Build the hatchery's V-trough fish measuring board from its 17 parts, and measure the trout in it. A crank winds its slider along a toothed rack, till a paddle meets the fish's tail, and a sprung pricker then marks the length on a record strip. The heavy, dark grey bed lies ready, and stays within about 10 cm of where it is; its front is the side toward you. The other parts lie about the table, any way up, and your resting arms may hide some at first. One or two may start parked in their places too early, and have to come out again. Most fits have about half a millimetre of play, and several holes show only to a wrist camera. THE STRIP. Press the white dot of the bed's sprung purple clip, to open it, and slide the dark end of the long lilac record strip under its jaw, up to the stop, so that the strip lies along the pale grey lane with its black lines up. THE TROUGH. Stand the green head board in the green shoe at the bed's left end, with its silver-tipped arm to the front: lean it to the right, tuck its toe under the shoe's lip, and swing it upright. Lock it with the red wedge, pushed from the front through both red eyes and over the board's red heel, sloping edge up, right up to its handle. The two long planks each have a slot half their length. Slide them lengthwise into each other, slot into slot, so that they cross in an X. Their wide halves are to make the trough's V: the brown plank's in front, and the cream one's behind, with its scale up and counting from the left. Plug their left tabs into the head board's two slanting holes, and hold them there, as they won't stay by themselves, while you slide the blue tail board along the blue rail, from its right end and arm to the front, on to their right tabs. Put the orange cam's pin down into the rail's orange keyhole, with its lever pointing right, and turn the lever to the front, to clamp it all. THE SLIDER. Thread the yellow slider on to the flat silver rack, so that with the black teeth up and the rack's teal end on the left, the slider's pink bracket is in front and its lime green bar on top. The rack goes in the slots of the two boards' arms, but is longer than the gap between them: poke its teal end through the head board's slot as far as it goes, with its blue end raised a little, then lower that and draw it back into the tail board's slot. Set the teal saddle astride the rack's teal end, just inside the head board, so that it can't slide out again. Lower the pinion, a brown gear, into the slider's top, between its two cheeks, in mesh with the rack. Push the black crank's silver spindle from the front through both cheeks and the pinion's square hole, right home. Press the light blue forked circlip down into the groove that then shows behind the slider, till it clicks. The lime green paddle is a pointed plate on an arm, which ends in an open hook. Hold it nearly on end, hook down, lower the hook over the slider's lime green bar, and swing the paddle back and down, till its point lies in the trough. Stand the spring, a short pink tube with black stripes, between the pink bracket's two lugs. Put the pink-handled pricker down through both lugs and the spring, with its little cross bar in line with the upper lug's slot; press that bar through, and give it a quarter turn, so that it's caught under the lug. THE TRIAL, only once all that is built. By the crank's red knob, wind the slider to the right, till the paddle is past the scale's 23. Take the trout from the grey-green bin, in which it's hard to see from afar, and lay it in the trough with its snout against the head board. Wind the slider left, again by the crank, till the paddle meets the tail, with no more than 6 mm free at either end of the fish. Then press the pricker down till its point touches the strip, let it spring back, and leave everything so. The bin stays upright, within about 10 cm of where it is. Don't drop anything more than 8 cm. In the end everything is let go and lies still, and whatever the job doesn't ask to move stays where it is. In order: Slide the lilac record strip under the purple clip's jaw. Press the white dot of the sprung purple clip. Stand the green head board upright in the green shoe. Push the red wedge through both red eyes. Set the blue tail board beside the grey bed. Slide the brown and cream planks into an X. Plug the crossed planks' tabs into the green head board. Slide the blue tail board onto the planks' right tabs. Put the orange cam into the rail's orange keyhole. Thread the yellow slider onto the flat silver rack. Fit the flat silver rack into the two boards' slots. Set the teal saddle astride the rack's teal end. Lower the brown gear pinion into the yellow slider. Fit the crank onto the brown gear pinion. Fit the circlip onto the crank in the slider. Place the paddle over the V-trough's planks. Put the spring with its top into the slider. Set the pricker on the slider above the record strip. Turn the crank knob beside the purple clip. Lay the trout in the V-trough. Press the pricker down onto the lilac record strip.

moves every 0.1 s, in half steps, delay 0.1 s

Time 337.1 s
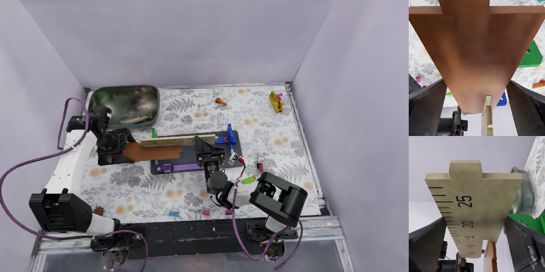C561 R498690350487492599498600508080 L431698340510599510490491599080

R486512495500500494490 L506498504
R486512497500500494490 L506498504
R486510499500498494490 L506498506
R486510499500498494490 L506498504
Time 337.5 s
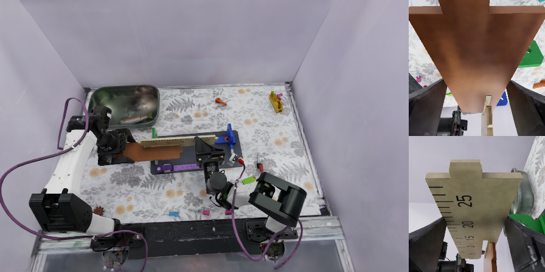C561 R498691349489492599498600508080 L431698340510599509490492599080

R486510499500498492490 L506498504
R486510497500498492490 L506498506
R486510497500496492490 L506498506
R486510497500496494490 L506498506
R486510499500496494490 L506498506
